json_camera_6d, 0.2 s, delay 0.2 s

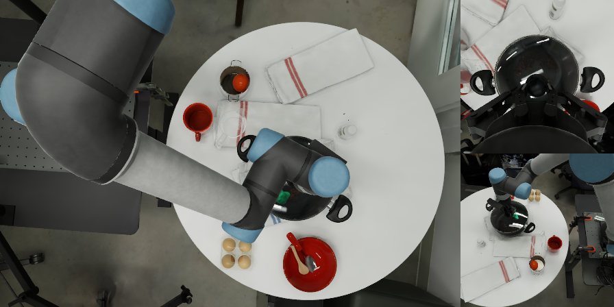R 185 68 899, 0 8 100, 81 58 -5, 42. Camera 1058, 0 -8 -100
{"arm": {"position": [0.185, 0.068, 0.899], "rotation": [0.587, -0.807, 0.071, 0.810, 0.585, -0.046], "gripper": 0.042}}

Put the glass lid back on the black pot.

{"arm": {"position": [0.185, 0.068, 0.899], "rotation": [0.587, -0.807, 0.070, 0.810, 0.585, -0.049], "gripper": 0.064}}
